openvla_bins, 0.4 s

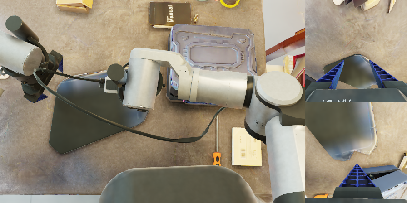R -17 -33 962, -6 6 100, 8 -99 7, 0. L -295 -55 971, 0 16 99, 48 -87 14, 85. Camera 1007, 0 -17 -99

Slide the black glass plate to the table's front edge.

125 126 133 128 128 125 0 128 128 128 128 128 128 211
